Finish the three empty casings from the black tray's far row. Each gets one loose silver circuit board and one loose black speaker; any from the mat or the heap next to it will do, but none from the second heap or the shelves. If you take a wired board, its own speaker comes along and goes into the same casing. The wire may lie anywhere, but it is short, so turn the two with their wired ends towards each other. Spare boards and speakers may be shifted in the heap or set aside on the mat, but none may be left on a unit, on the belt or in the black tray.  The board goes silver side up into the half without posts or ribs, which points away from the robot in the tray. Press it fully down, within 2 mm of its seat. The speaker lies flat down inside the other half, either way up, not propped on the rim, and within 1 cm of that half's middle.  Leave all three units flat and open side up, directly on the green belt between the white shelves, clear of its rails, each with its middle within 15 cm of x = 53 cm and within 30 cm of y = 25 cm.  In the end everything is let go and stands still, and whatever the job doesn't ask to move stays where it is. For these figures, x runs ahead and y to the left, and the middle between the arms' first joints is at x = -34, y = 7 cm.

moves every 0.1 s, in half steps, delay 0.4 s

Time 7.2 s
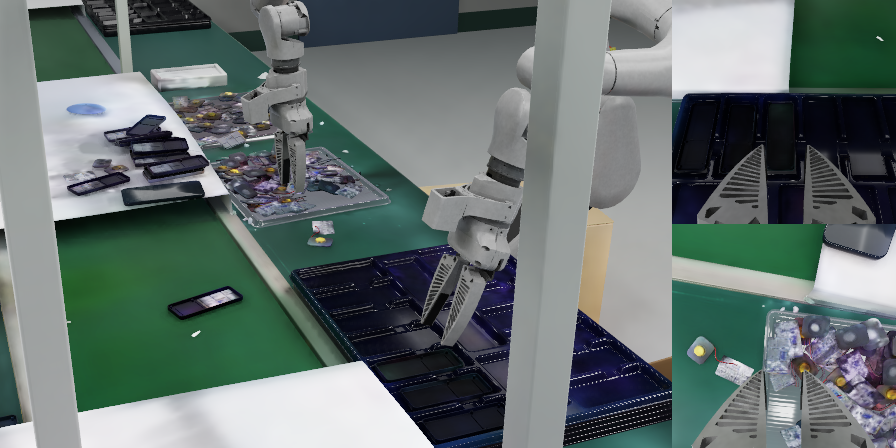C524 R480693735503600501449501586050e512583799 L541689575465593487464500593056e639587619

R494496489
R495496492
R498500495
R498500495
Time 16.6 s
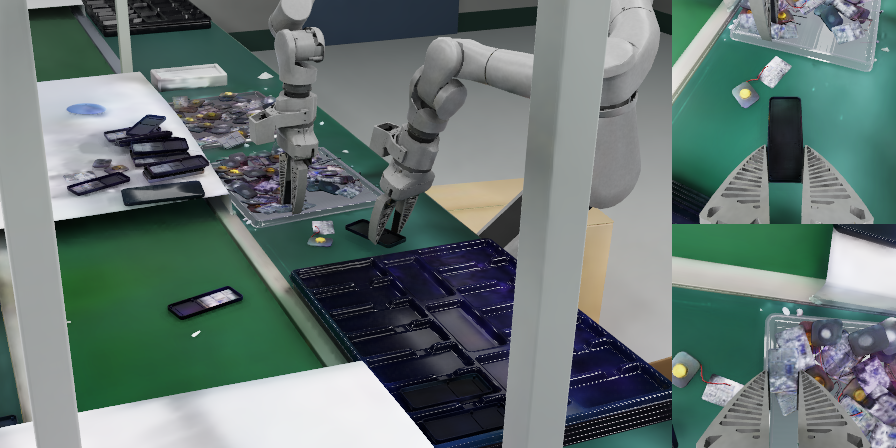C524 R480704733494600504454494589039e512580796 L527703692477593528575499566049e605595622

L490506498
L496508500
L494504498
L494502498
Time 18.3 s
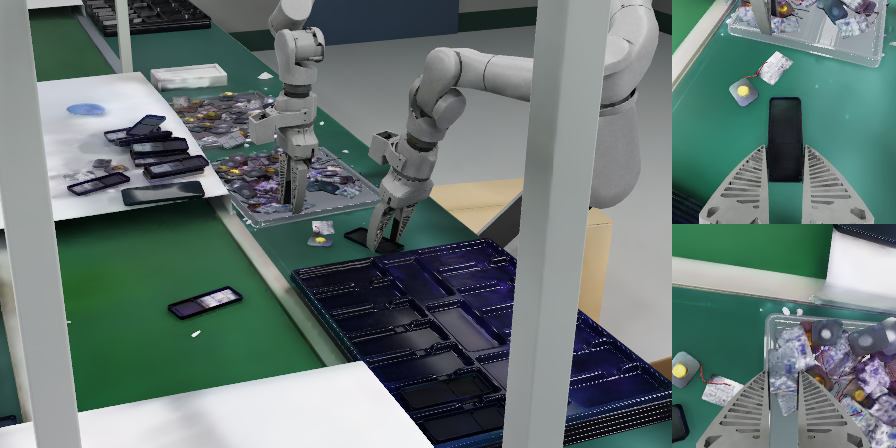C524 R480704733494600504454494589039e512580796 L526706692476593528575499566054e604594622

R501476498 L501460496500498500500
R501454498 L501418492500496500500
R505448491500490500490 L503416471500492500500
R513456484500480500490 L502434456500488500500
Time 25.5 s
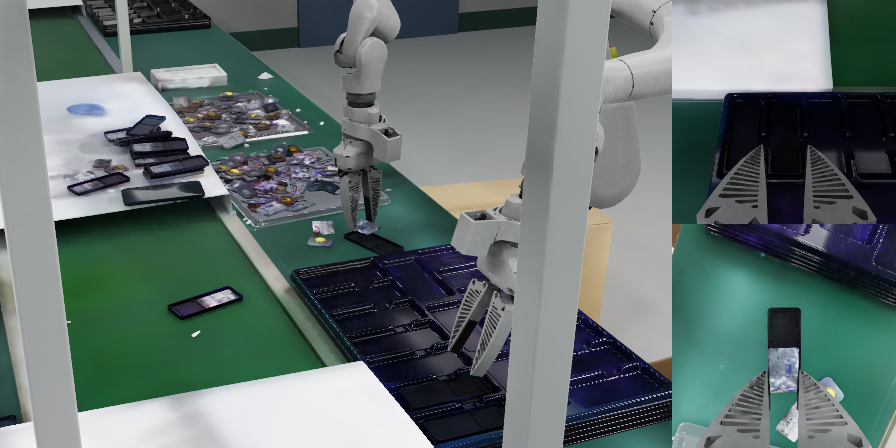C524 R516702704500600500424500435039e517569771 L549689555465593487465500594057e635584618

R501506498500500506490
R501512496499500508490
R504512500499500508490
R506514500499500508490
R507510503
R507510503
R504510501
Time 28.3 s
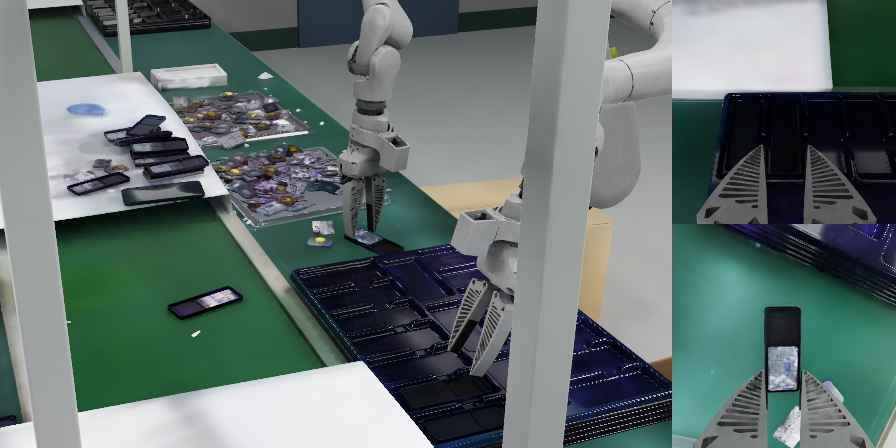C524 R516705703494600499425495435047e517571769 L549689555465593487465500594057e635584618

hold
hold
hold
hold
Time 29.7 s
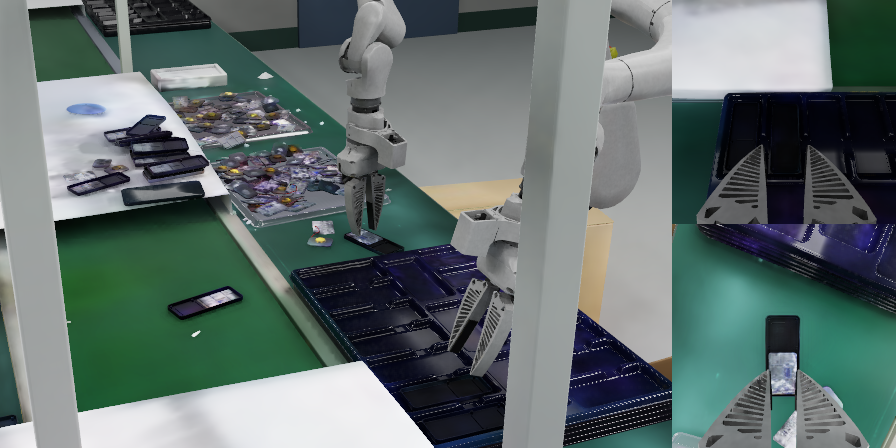C524 R517704701499600500425500434029e518571768 L549689555465593487465500594057e635584618

R500500500500500500494
hold
hold
hold
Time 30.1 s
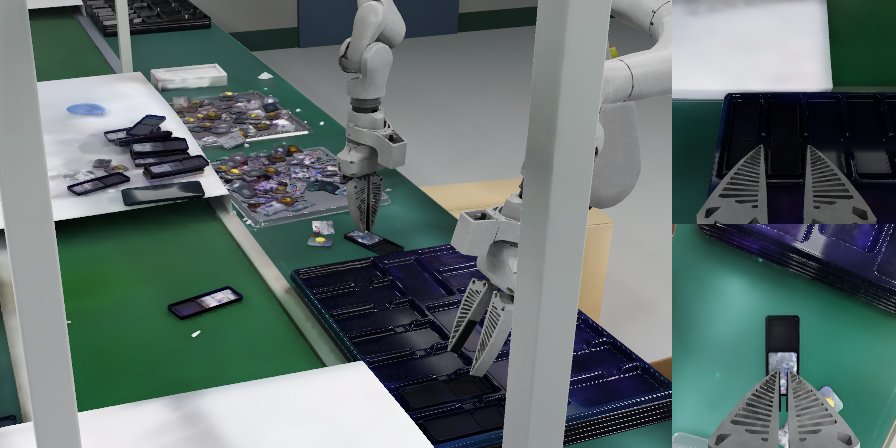C524 R517704701499600500425500434006e518571768 L549689555465593487465500594057e635584618

hold
R502506501
R502512501
R502512501
R502512501
R500512500
R500512500
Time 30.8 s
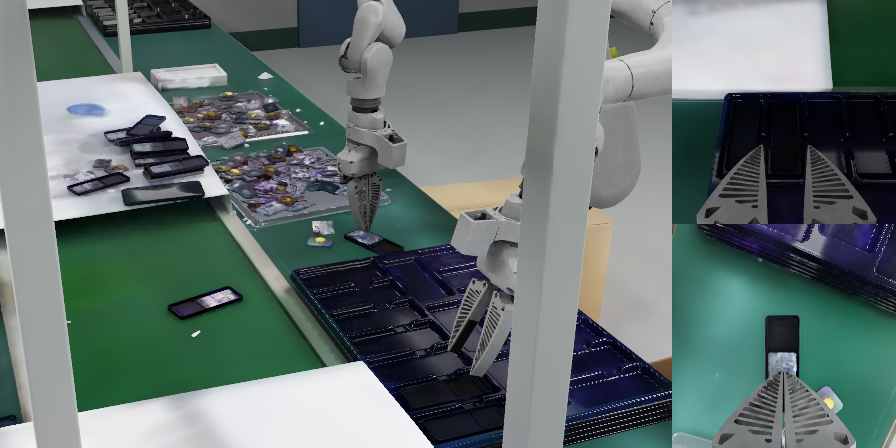C524 R517704701499600500425499434000e518571768 L549689555465593487465500594057e635584618

R500512500
R500512500
R501512498
R501508498
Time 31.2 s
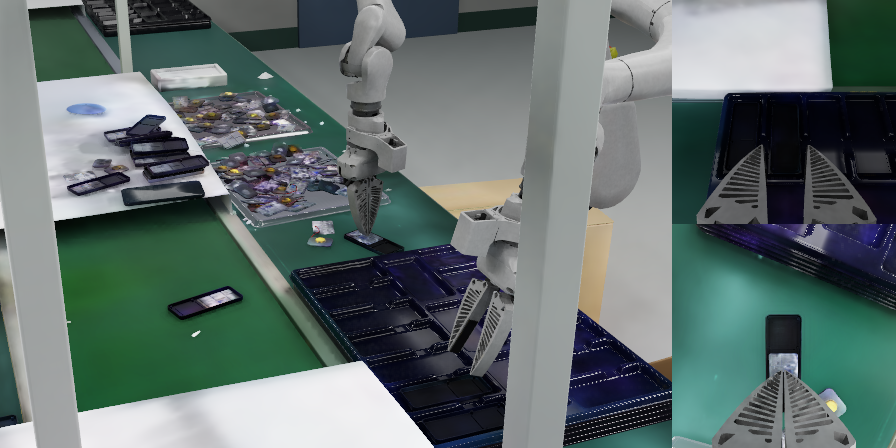C524 R518706701499600500425500434000e518572768 L549689555465593487465500594057e635584618

R500504500
hold
hold
hold
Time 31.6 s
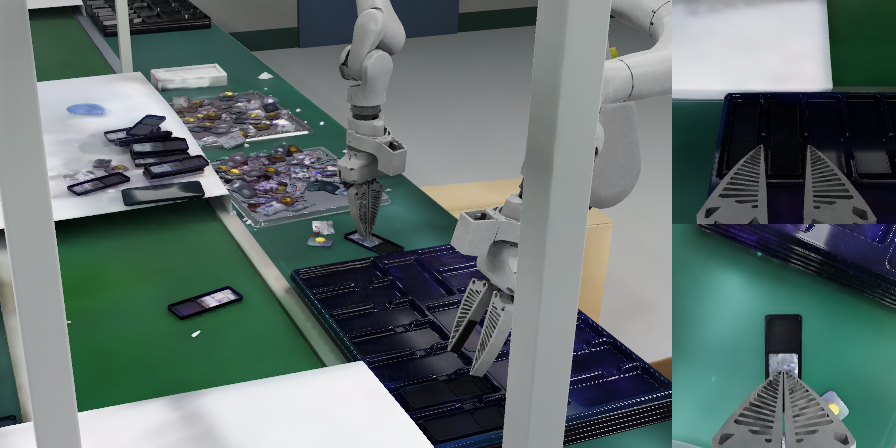C524 R518707701499600500425500434000e518573768 L549689555465593487465500594057e635584618

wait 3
R494460504501500498540
R489420506500502500540
R466422515497504501532
R449442527497506501510
R444458534497506501500
R441474535496506500500e487490555
R438488538496506500500e486504557
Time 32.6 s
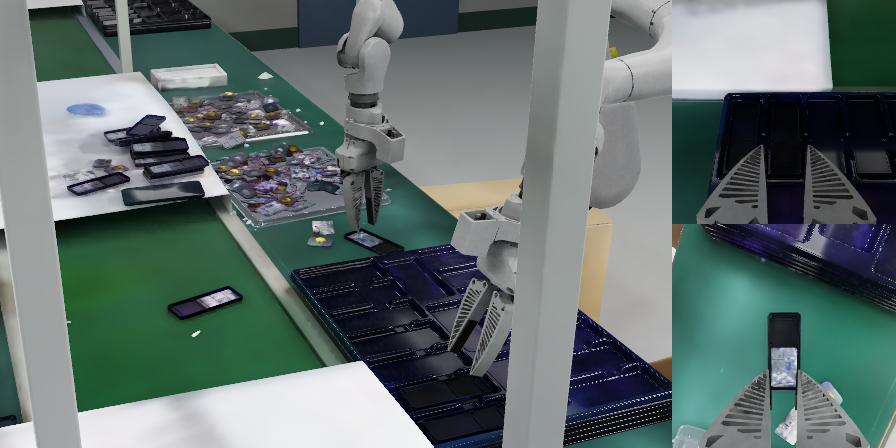C524 R516700703500600500425500434038e517568770 L549689555465593487465500594057e635584618

R438498543496508499500
R463500529498506499500
R460498525498506499500
R448496534498506499500
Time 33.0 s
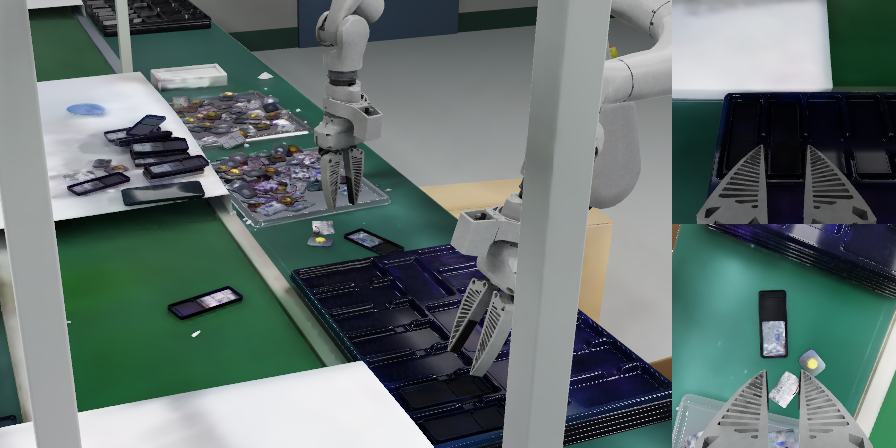C524 R505693709499600498422498437044e515563779 L549689555465593487465500594057e635584618

R435496541497508501500
R456494524
R458494525497504501500
R446496533496506500500e498514538
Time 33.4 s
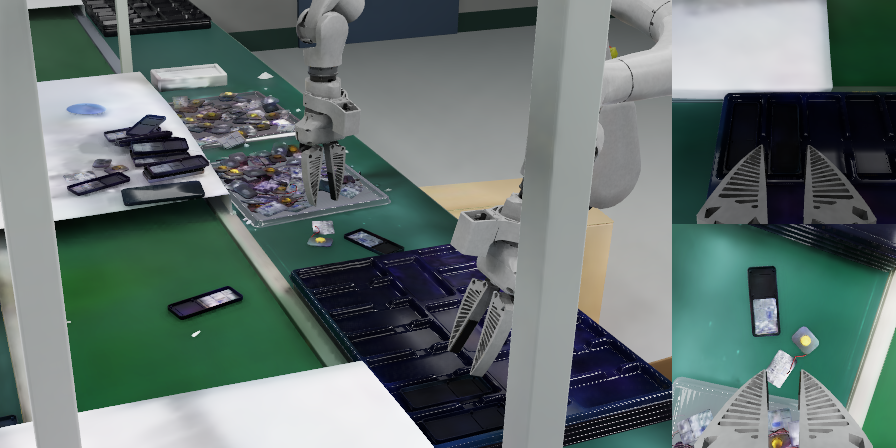C524 R496693716499600496420497440044e514564787 L549689555465593487465500594057e635584618

R435496541496508500500e498518544
R460498525498506499500
R461498523498504499500
R450500534498506499500
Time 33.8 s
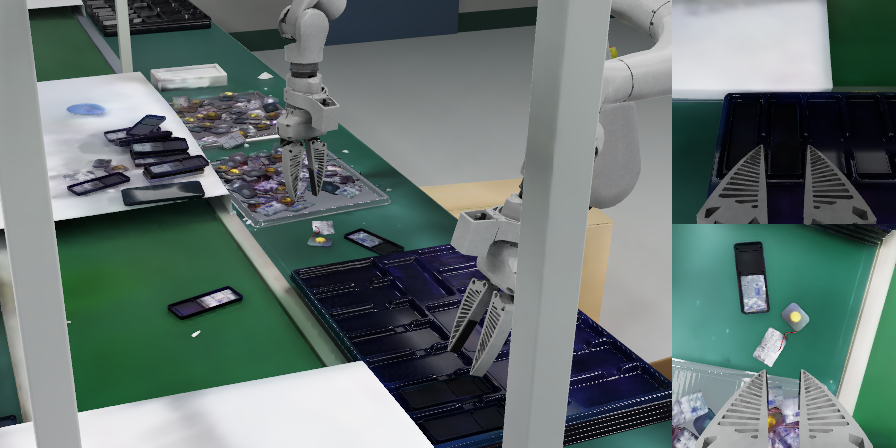C524 R485693722498600495418495443044e513564793 L549689555465593487465500594057e635584618

R444500540496508499500
R461500528
R467500524498504499500
R469500520
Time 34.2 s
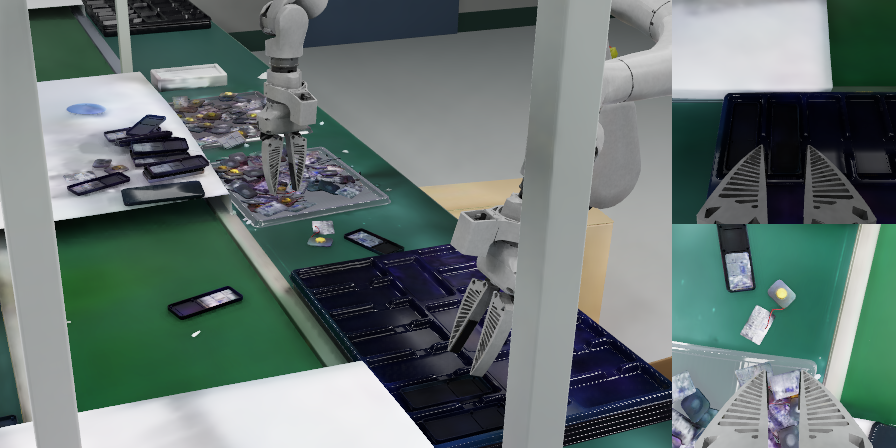C524 R475693728497600493416494446044e513567799 L549689555465593487465500594057e635584618

R471500521500504500500
R478500517
R483500515498502499500e501514513
R485500511e501514513
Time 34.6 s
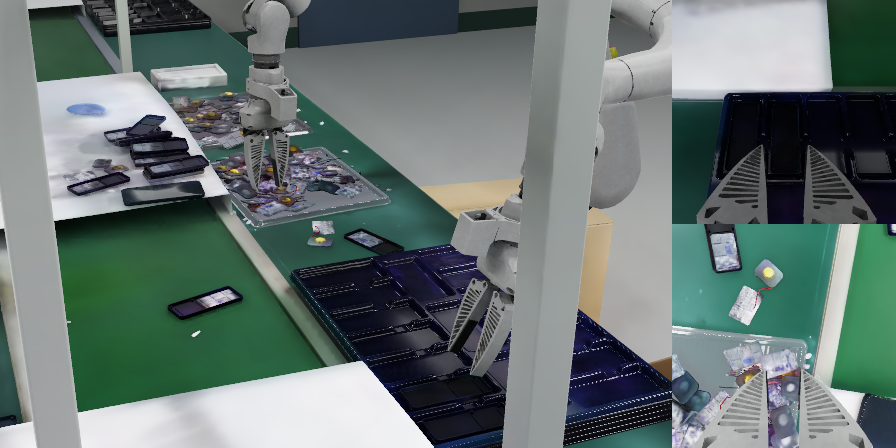C524 R467693734497600491414493449044e513569803 L549689555465593487465500594057e635584618

R489500506
R492498503498502499500
R493496502
R491496501
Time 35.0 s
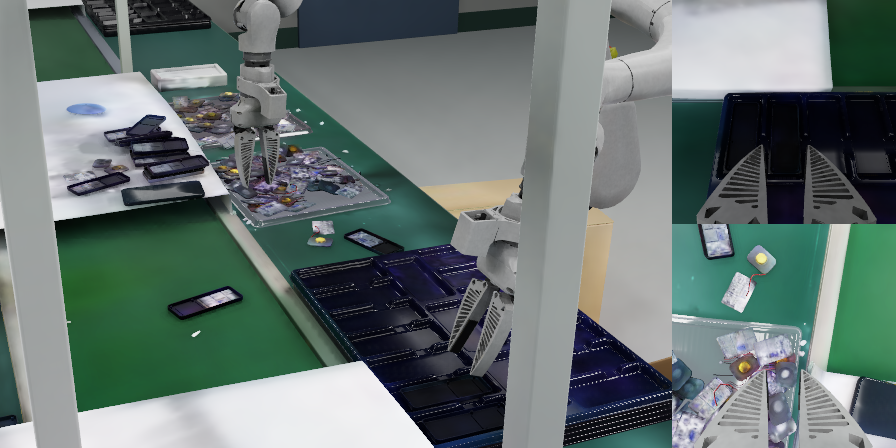C524 R462693738497600491414493450044e513570804 L549689555465593487465500594057e635584618

R491496501
R494498500
hold
R501498496
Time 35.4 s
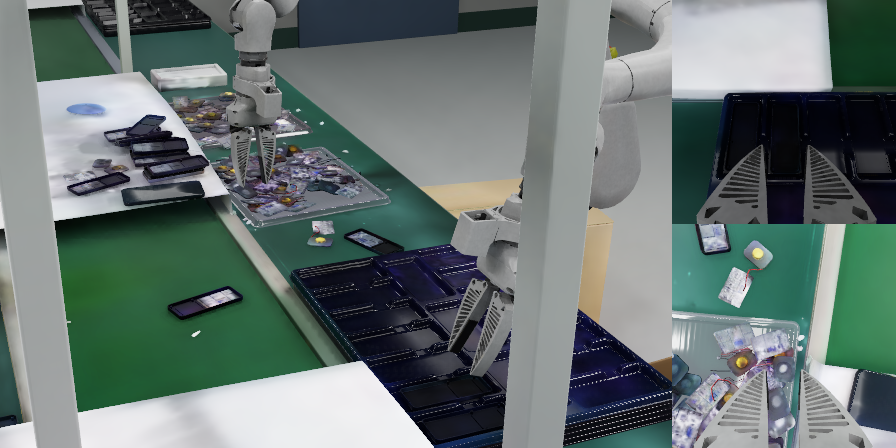C524 R460693739497599490413493451044e513572805 L549689555465593487465500594057e635584618

R502496494
R502496494
R501496496
hold
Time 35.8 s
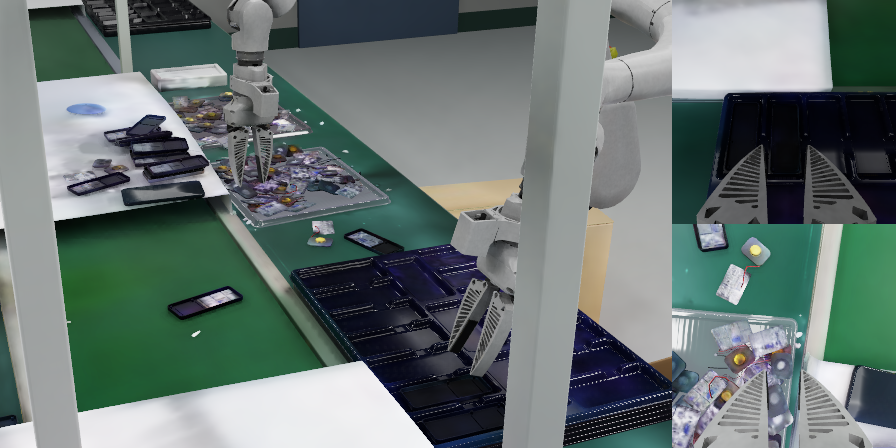C524 R459693740497599490413493451044e513572805 L549689555465593487465500594057e635584618

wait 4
R500514500493500502500
R501528498487500501500
R502534501486500499500
R505532504489500500500
R501526503491500501500
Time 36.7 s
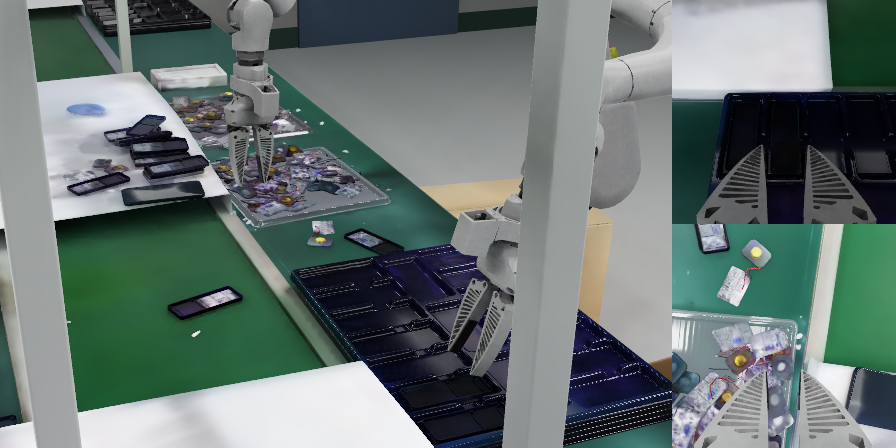C524 R459693739497599489413492451044e513573806 L549689555465593487465500594057e635584618

R503518503
R503516503
R499516502
R500516500
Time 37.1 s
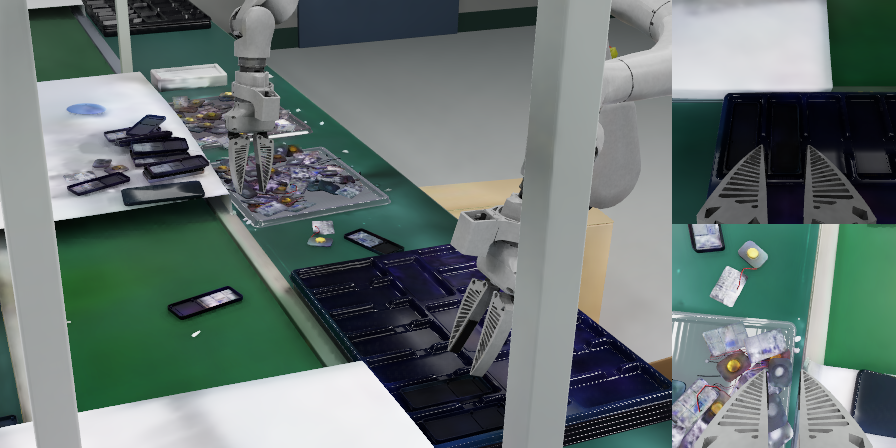C524 R459698739496598481413487452044e514575811 L549689555465593487465500594057e635584618

R501516498
R501516498
R501512498
R499506497
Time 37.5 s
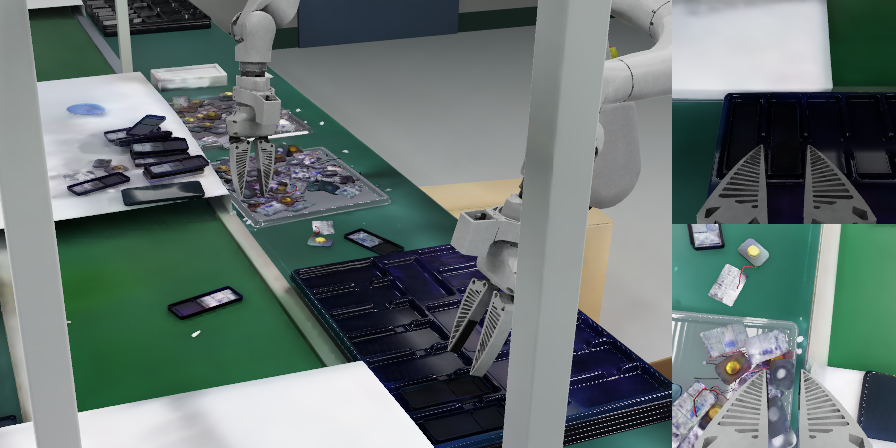C524 R459700739497598480413487452044e514577812 L549689555465593487465500594057e635584618

R499504497
hold
hold
hold
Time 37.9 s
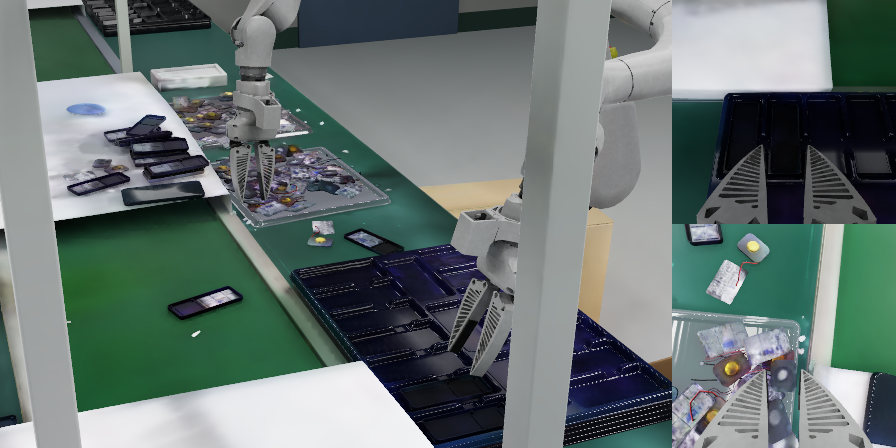C524 R459702739497598480413487452044e514578811 L549689555465593487465500594057e635584618

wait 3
R500500500498498499493
R500500500498498499493
R502500501500500500486
R502500501500500500486
R499500502500500500486
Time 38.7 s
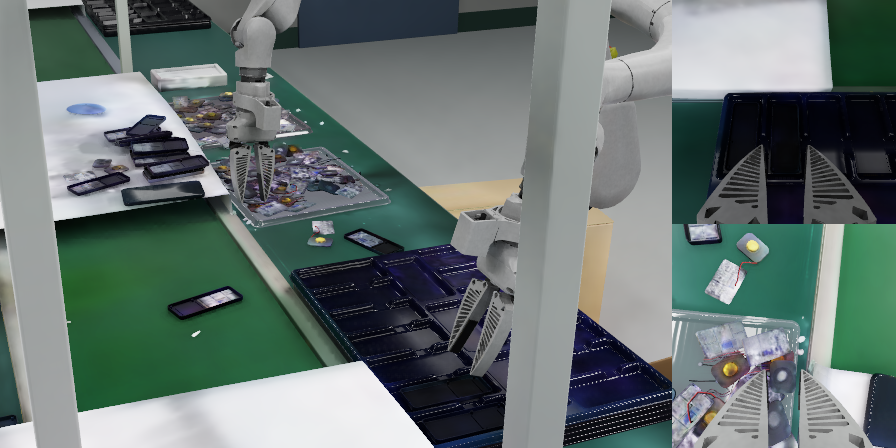C524 R459703739497598479413487452042e514579811 L549689555465593487465500594057e635584618

R499498502500500500486
R501500503500500500488
R501502503500500500490
R503502503501500498493
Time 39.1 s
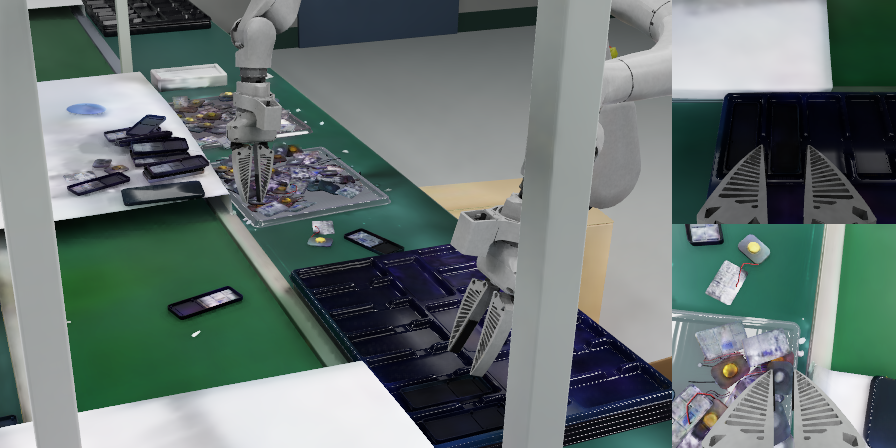C524 R459703738497598479414486452023e514579811 L549689555465593487465500594057e635584618

R503502503501500498494
hold
hold
hold
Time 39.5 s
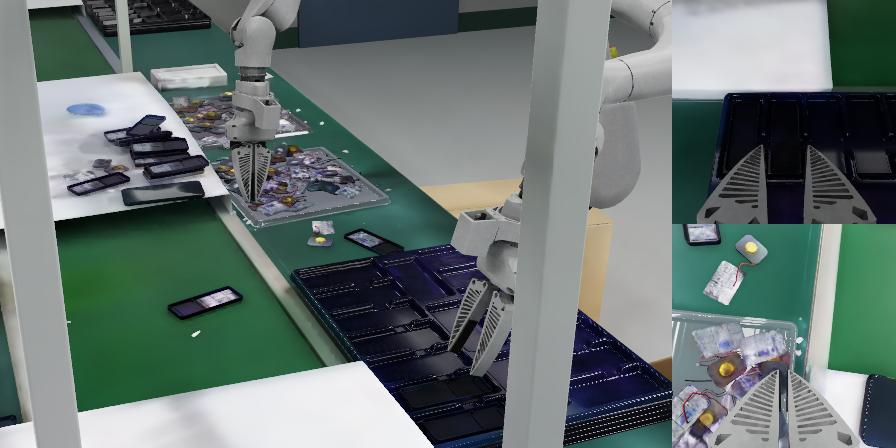C524 R458702738496598478414486452004e514579811 L549689555465593487465500594057e635584618

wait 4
R503490503500500500540
R505480508499500502540
R509476516499498504532
R507478522497498503510
R501484515
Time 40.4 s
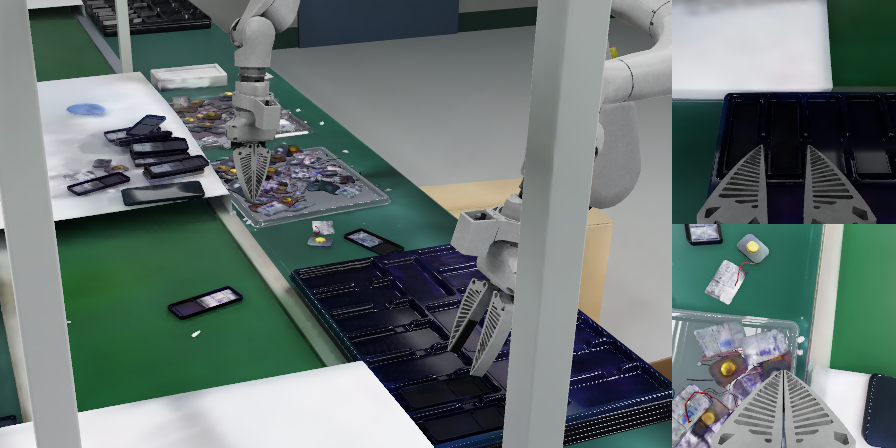C524 R459702739497598479414487452006e514579812 L549689555465593487465500594057e635584618

R496492505
R496498500
R495498502
R495498502
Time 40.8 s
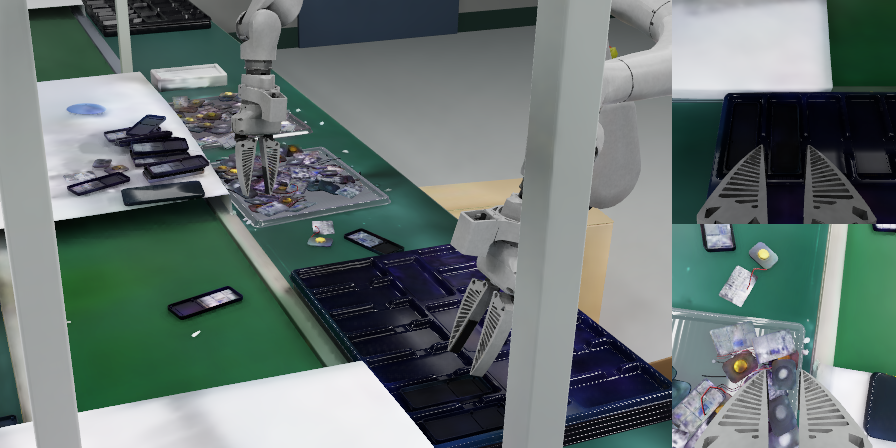C524 R462699741497597477414486451043e515576816 L549689555465593487465500594057e635584618

R497498503
hold
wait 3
R499510497512496502500
R497518497521494502500
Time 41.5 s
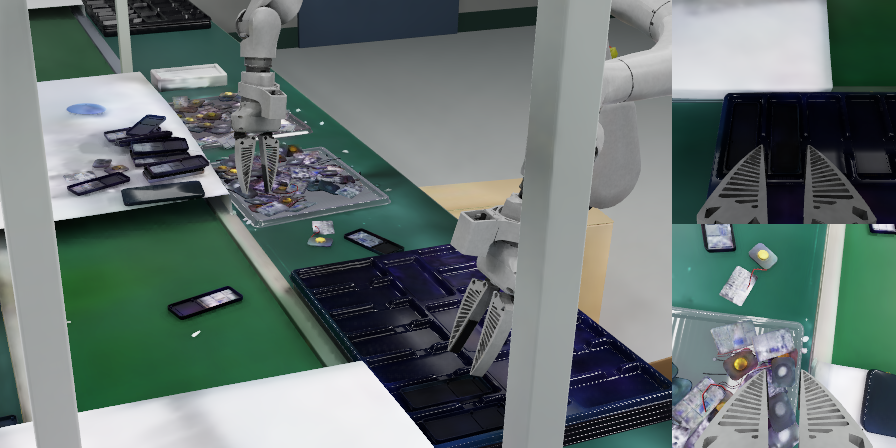C524 R461698741496597477414485451044e515575816 L549689555465593487465500594057e635584618

R500520496522494500500
R500518494514498501500
R503514493508498501500
R502514494506498500500
R502510494
R502510494
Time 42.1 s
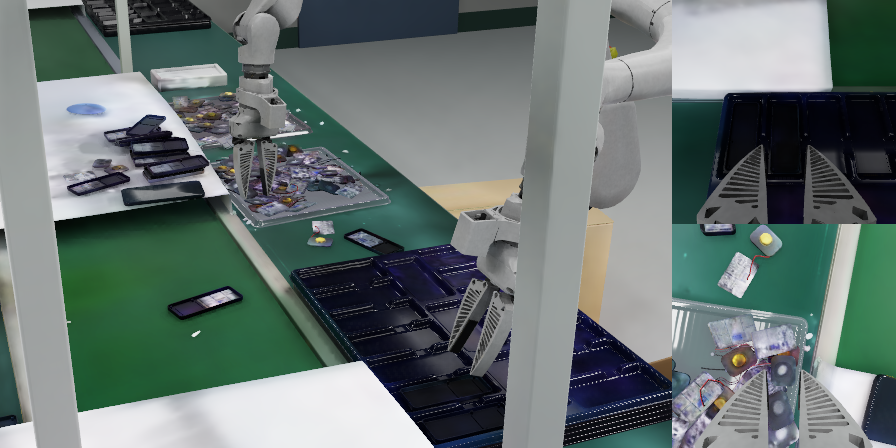C524 R460701741496599488416490447044e513575809 L549689555465593487465500594057e635584618

R501510496
R501508496
R501504496
R502500494
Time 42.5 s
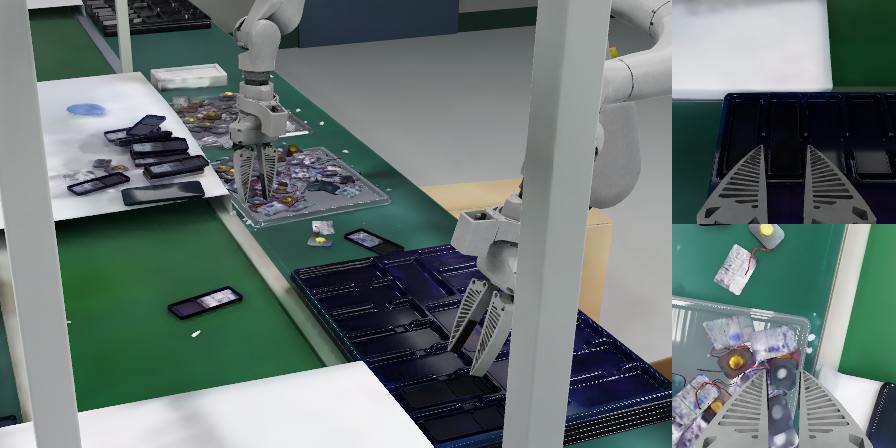C524 R460703741495599491417491445044e513577805 L549689555465593487465500594057e635584618

R502500494
R502500494
R502500494
hold
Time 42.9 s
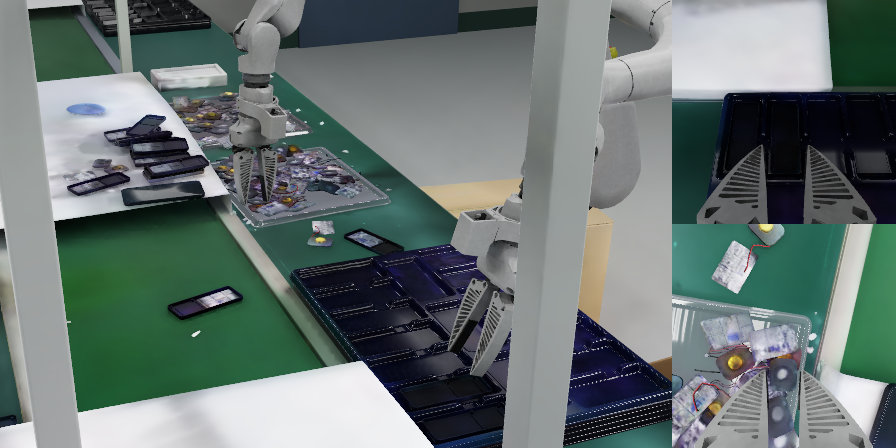C524 R460705741495600492417491445044e513577804 L549689555465593487465500594057e635584618

hold
hold
hold
hold
R501500503500500500493
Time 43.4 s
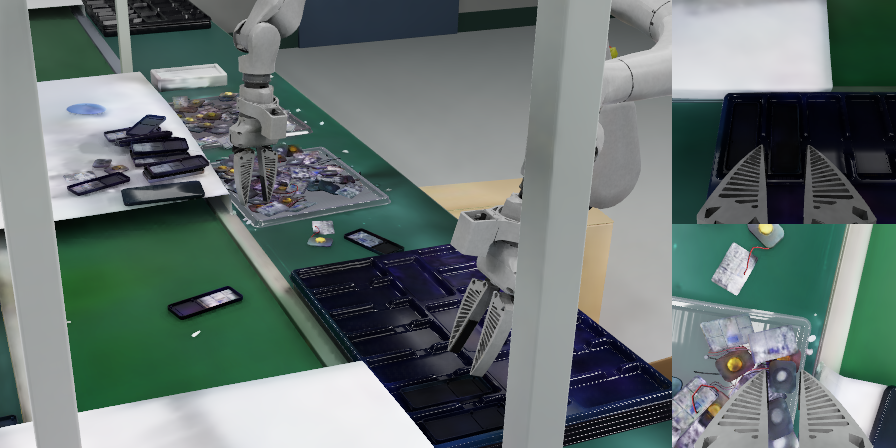C524 R461705740495600491417491445044e513578804 L549689555465593487465500594057e635584618

R501500503500500500493
R499500502500500500486
R497500501500500500486
R500500500500500500486
R502500501500500500493
R501500498500500500493
R498500499500500500493
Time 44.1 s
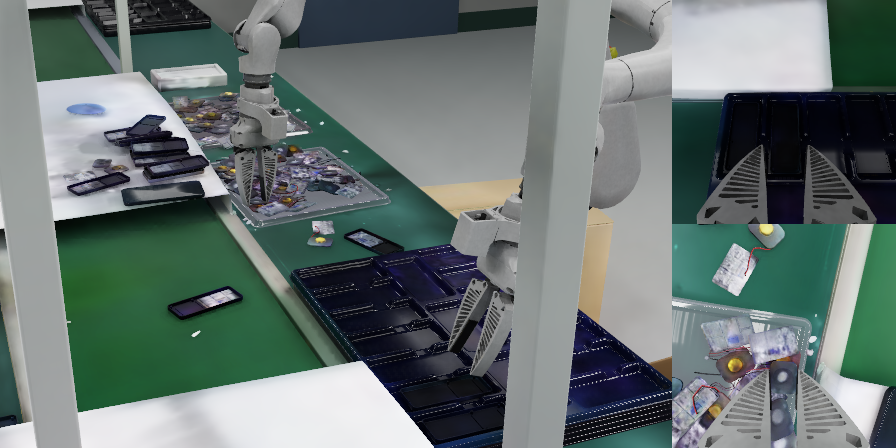C524 R461705740496600491417491445035e513578804 L549689555465593487465500594057e635584618

hold
hold
hold
hold
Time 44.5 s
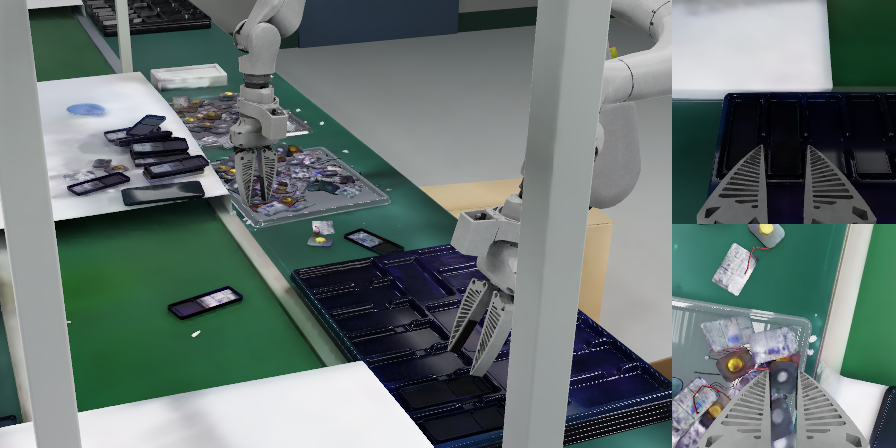C524 R461705740495600491417491445035e513578804 L549689555465593487465500594057e635584618

R503478499
R503456499
R522440481502500501490
R546438464503498499490
R559458452
R557480453502496501490
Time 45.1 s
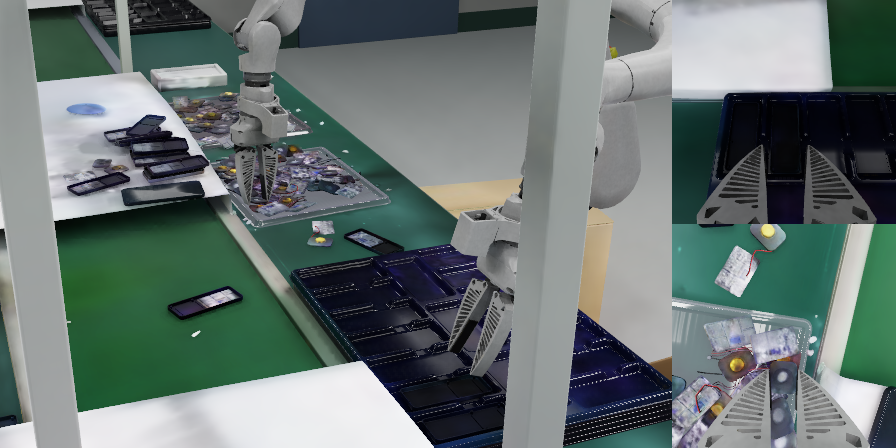C524 R461703740496600491417492445035e513576804 L549689555465593487465500594057e635584618

R558494456
R538496470e499504487
R537498471502498501490e498508484
R550504470504498500490
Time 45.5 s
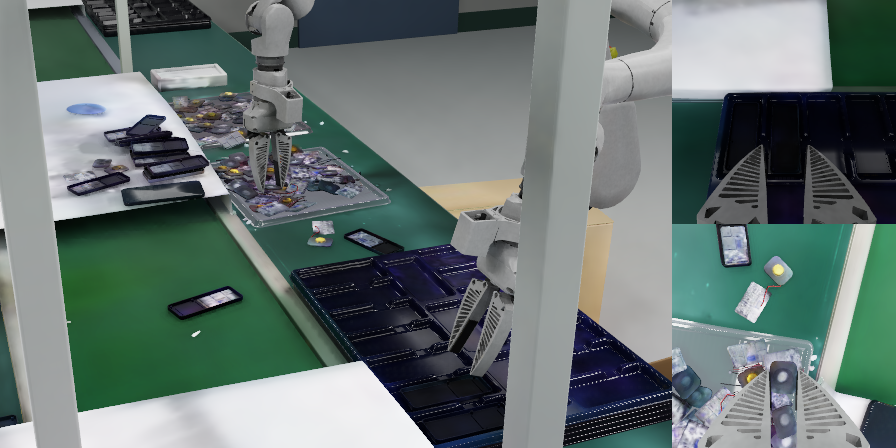C524 R471694733497600493418494444035e513569803 L549689555465593487465500594057e635584618

R563504460505496498490
R541502473
R541502473502496501490
R551502464
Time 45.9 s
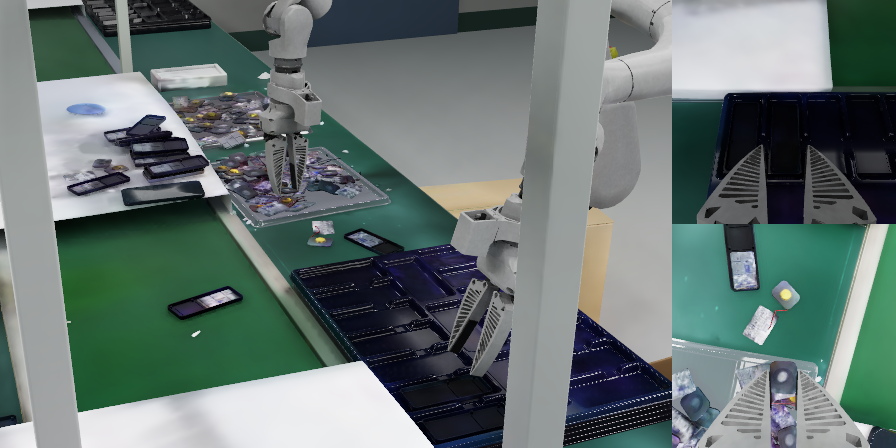C524 R479693726497600494419494442035e513568799 L549689555465593487465500594057e635584618

R562502456503496499490
R540502475
R541502473e500516477
R551502464503498499490e502520468
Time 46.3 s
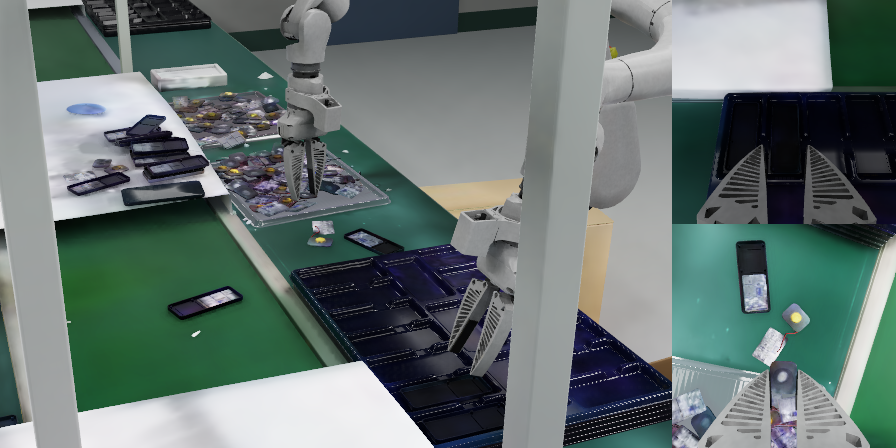C524 R489693719497600495420495440035e512568793 L549689555465593487465500594057e635584618

R562506462503496499490
R543506478
R542504475503496499490
R551504464
